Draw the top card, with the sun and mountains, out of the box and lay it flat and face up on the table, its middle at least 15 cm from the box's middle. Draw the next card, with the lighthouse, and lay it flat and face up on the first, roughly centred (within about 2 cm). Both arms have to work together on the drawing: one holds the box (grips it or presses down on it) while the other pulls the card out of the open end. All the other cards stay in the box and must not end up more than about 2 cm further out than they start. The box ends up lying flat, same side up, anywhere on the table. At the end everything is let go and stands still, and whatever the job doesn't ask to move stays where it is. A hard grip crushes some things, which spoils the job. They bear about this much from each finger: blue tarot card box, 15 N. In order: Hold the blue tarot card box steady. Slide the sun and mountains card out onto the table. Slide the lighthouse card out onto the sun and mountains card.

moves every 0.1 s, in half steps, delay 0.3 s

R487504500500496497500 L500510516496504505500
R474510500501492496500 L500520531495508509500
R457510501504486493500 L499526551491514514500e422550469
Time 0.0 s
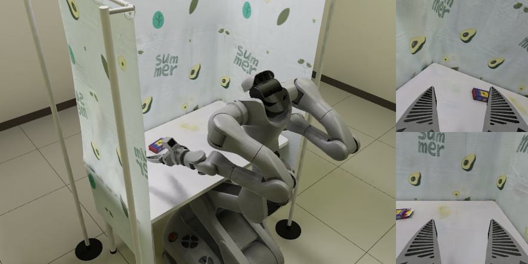C535 R544777684441538571577500564119e633734547 L445771604439534572564467570119e561734487

R448516501503484490500 L497530563489518517500e402560471
R445514501503484490500 L502526569490520515500
R443512503503484490500 L501530568490518515500
R442514501503482490500 L500530570487518515500
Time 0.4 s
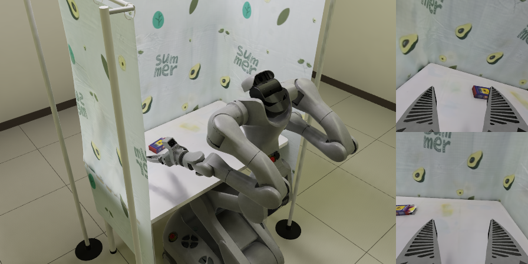C535 R539780684438540567572496569119e634740552 L445776610442534574570475567119e553740485

R442512504503482490500 L500530570487518515500
R442512504505480488500 L498524568487518515500
R438510503505480488500 L500524570484520516500
R442510504503482490500 L498522566486520514500
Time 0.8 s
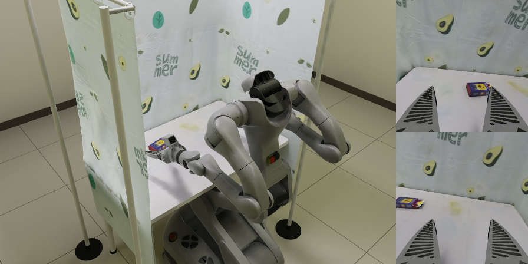C535 R528783683434545560563491577119e634752565 L445782624448535578580487559119e537751485

R441510506505480488460 L498520568486520514460
R437512505505478488460 L498522571484520513460
R444506508505480488470 L496516564485518511480
R441506508503480487495 L493514565484520513500
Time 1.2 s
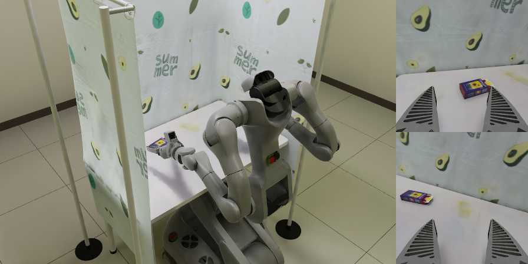C535 R516787683430550551551485585109e632762582 L446788637455538581588501548109e521760491

R434508505503476487500 L497516570481524513500
R447504508503480490500 L493510556485518511500
R444504508503480487500 L489506554483518512500
R432510504501474486500 L493512562478522511500
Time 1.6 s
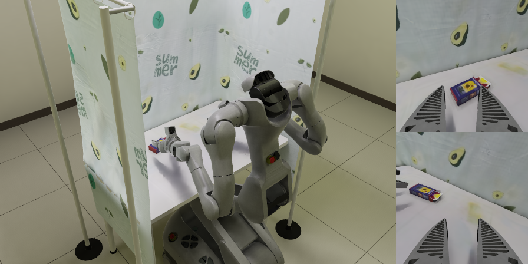C535 R506790682428555542538481590069e627769599 L447792648463544582593511536077e505766500

R450498513503482490500 L485502547484516510500
R452500515503480490500 L482498544484516510500
R436508502500472484500 L491508552477522509500
R457498514503482490500 L484498536484514507500
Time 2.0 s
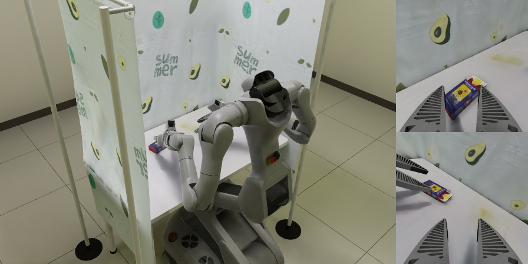C535 R493793682427562529519477595069e618771623 L448796661473553580596521518077e483766514

R459492521503482490500 L479492532485514506500
R446508502500472484500 L494504536476522504500
R436496517504468483500 L479498535471524507500
R438490522504468483500 L469488531471524507500
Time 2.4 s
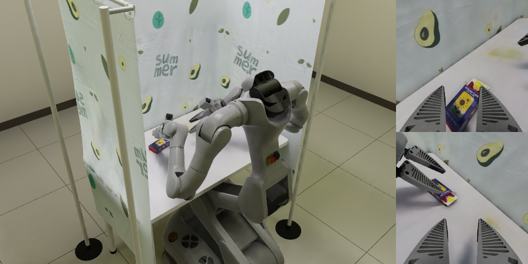C535 R484794682429567520505476597069e611768639 L447797668479561576596527505077e469762525

R441486524503470484500 L465484520472522506500
R443484525503470484500 L460480514472522506500
R448484522501468483500 L462482502472522506500
R451480522500468484500 L460474498473520504500
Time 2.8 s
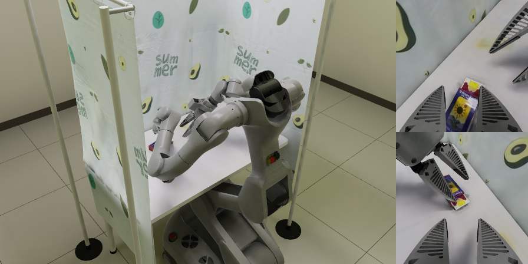C535 R473800679438578501476480595069e598756660 L449802674493577563594526479077e449744543

R452480523501468486500 L462476487472520503500
R458482520501468486500 L461474481472520503500
R464482515501470486500 L459472471473520501500
R471484513500472487500e426428517 L459472471477518502500
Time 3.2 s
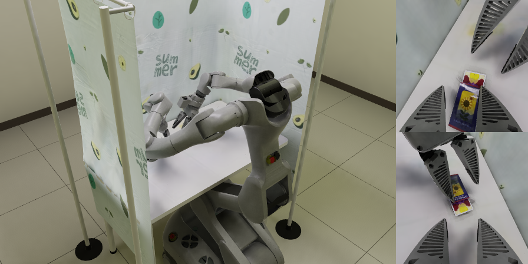C535 R465801680451586486452487587069e584743672 L445803672502590544589519458077e439724555

R478486508500480490500e446436515 L465476479485512503500e495424525
R479476516501486496500 L476482482489508501500e498434519
R486484507501488496500 L475480487490506502500
R492494501499490494500 L482484488492506501500
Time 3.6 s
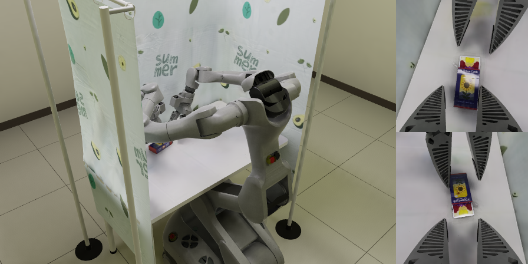C535 R461802681466591476434495575069e570731675 L441802664507597525582508443077e436707563

R493496502501490496500e476466504 L489490488494506501500
R493496502500492497500e484464507 L488494490496504502500e501464508
R490484510502496501500 L490498490494504501500e504460511
R491490505501496498500 L484484500
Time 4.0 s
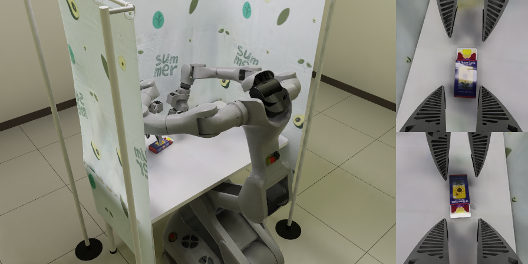C535 R459801682472592473428498569069e562725675 L438801660509598517579504438077e436698567

L492488501499502502500
R496498499500494497500e487476503 L498498490496502499500
R500498500500494497500e489474504 L498498490496504499500e505470512
R491484508 L495496496e505466509
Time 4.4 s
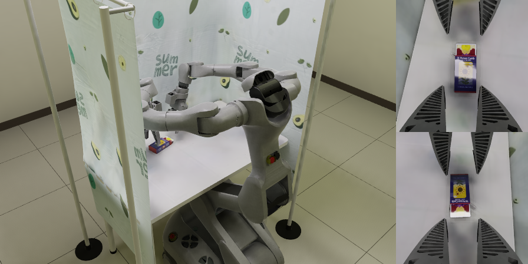C535 R458800682474592472426499567069e559720676 L436800657508599514577502437077e436693568

R495492503 L491484511
L495490509
hold
hold
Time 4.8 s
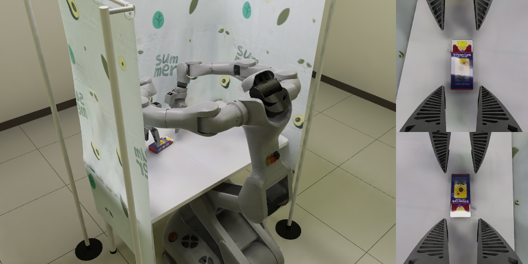C535 R458800682476593472424500565069e557717676 L436801655509599510576500435077e437689569

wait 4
R500508497500500500492 L503512500500500500493
R501514496500500500492 L507522501500500500493
R504528493 L513538497
R503534490 L513544497
R504530493e509498505 L510534498e505506512
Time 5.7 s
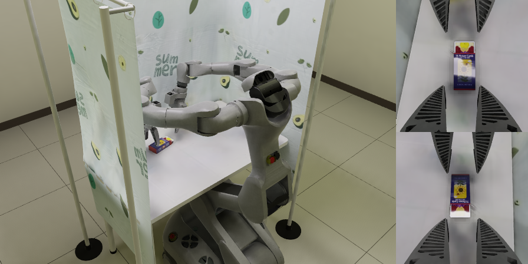C535 R458800682476593471424500565063e557718675 L436801656509599512576501435072e437689570

R501526493e506494505 L507522501e504498511
R490512500 L498510506
R494514495 L499510504
R498518493 L501512498
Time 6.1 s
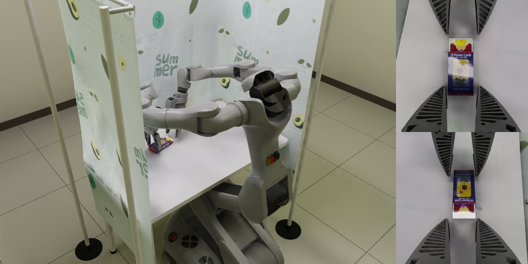C535 R459807680477593471424501565061e558719675 L438808656509599511576500435070e437691571

R498516493 L503510497
R495514493e502496501 L503506497
R497512495e500494503 L503504497
R490502500 L503504497
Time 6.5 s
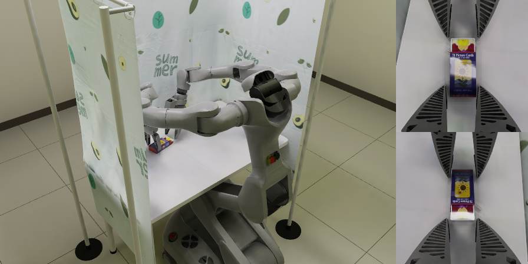C535 R458809680476593471424500565061e557719675 L437809657509599512576501435070e437692572

R494504498 L501504498e503490505
R497506497 L501502498500500500490e503488505
R498506496 L495492506502500501490
R500506497 L499498502500500500495
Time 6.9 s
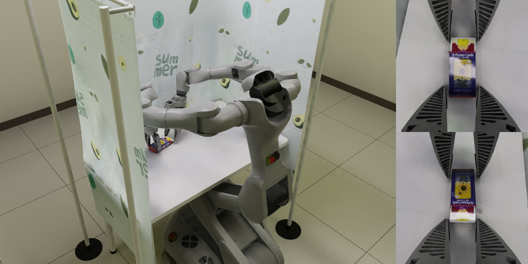C535 R457811679476593471424501565061e557719674 L438811656509599511576500435070e437692572

R500504500
R500504500
R501504498e505494504
R501504498e506494505
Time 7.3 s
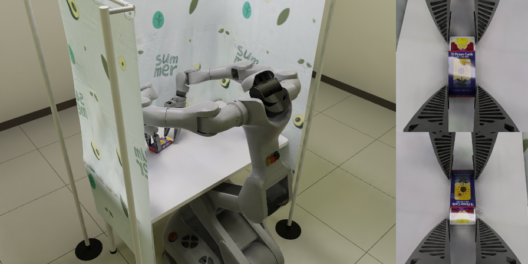C535 R457811678476593471424500565061e556719674 L438810656509599511576500435062e438691572

R495496503
hold
hold
hold
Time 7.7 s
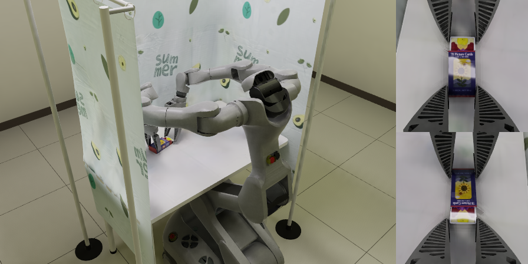C535 R457812678476593471424501565061e556718674 L438810656509599511576500435062e438690572

hold
hold
hold
R502500501502500501495
R500500503502500501495
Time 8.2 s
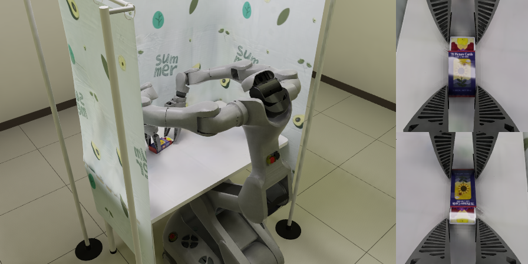C535 R457812678476593471424500565061e556718674 L438810656509599511576500435062e438690573

R503500503500500500495
R502500504500500500495
R500500500500500500495
R500500500500500500495
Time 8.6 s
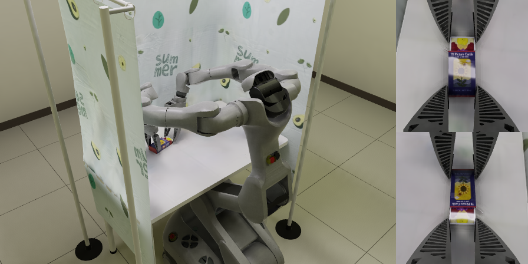C535 R457812678476593472424500565056e557718675 L438810656509599511576500435062e438690573

R501500498500500500495
R501500498500500500495
R505500504500500500508
R506498508
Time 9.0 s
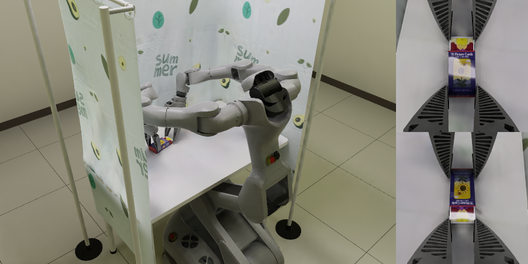C535 R457811679476593472424500565051e557718675 L438810656509599511576500435062e438690573

R518498522
R529498534
R532498540
R530500535
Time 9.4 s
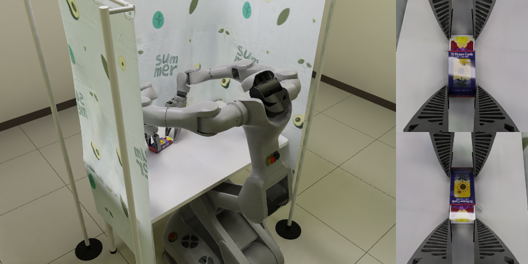C535 R458811680476593472424500565051e558718675 L438810656509599511576500435062e438690573

R524500530e515484513
R519500524504500498500e510484510
R509490523
R509496518504500498500
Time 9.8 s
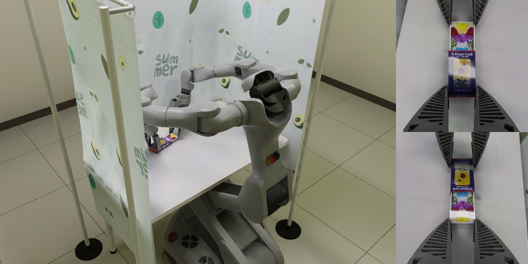C535 R463811685476593471424500565051e561718677 L438810656509599511576500435062e438690573

R510498516505500497500
R509500515
R508500512
R510500513504500498500
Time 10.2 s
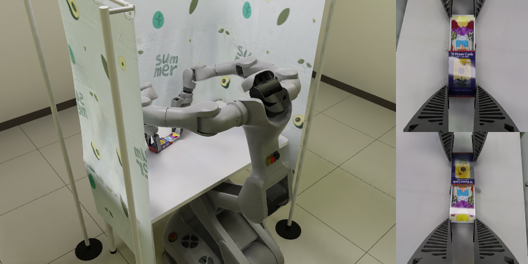C535 R466811689477593473424500565051e563715679 L438810656509599511576500435062e438690573

R508500512e499482504
R505500509504498498500e496482502
R496492507
R497496503
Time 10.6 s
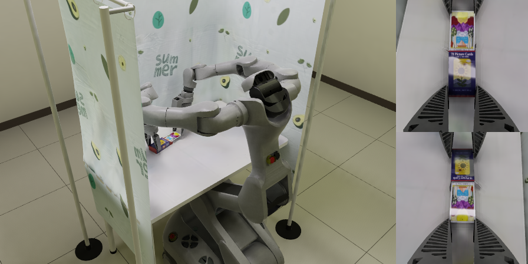C535 R468811691478594474424500565051e563714679 L438810656509599511576500435062e438690573

hold
hold
hold
R510500498
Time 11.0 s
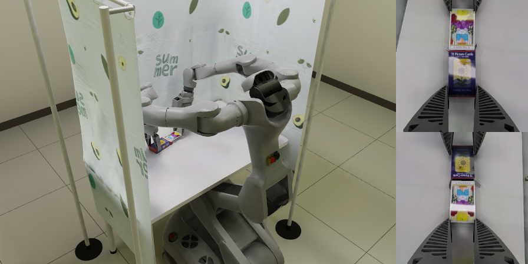C535 R469811692479595476424500565051e564712680 L438810656509599511576500435061e438690573

R519500495
R540498499501502498500
R554496503
R539494506
R530496514501502498500
R528498516
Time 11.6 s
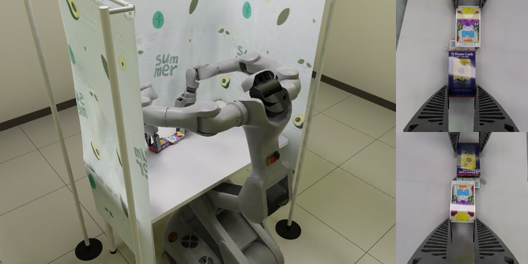C535 R474811691479595476423500564051e569711682 L438810656509599511576500435061e438690573

R530498517503500497500
R524498515
R520498511
R515500510
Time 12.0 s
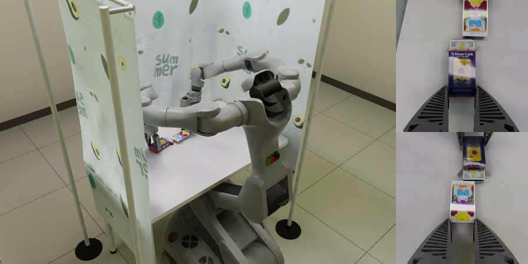C535 R480811693480595477424500565051e575709685 L438810656509599511576500435061e438690573

R512504507
R509506505e503490503
R507510504e502490501
R499502504
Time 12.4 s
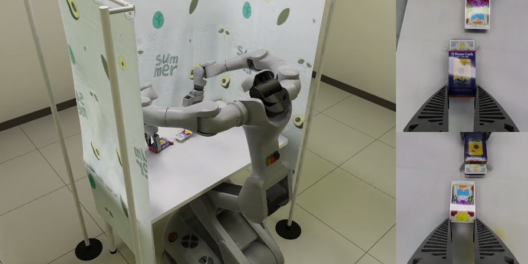C535 R484810695481595477424500565051e577708686 L438810656509599511576500435061e438690573

R500502503
R502504501
R502506501
R500504500501500498514
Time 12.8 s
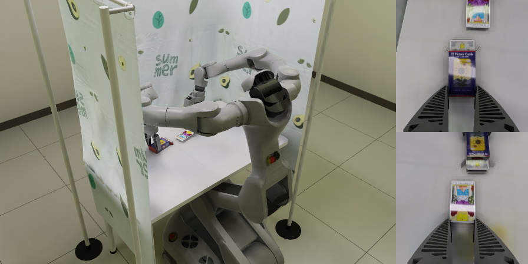C535 R485812696481596478424500565051e578707686 L438810656509599511576500435061e438690573

R501504498501500498510
R501502498500500500505
hold
hold
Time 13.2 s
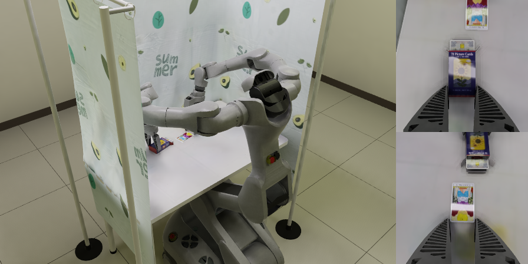C535 R485812696481596478424500565059e578707686 L438810656509599511576500435061e438690573

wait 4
R494492498
R487486494
R464478481499500502500
R445476470496502505500
R455484476
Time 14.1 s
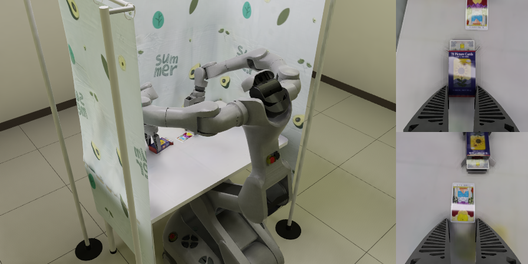C535 R485812696481596478424500565061e577707686 L438810656509599511576500435061e438690573

R455494476496500502500
R443494469495500503500
R437494461495500503500
R442500460493500502500
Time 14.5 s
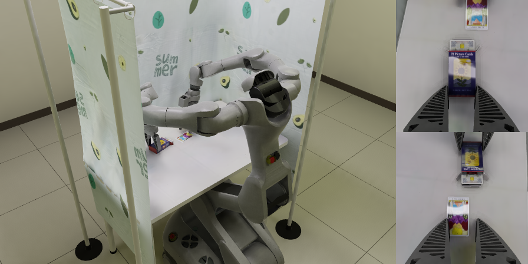C535 R478809692479595477424499565061e573706685 L438810656509599511576500435061e438690573

R449504461493500502500
R457504464
R467502470
R476506475
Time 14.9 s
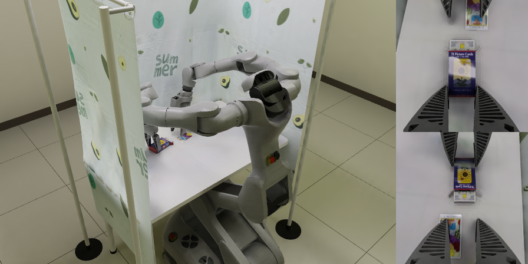C535 R466807687477594474424500565061e564709681 L438810656509599511576500435061e438690573

R482510480
R487510484
R487508487
R490506490
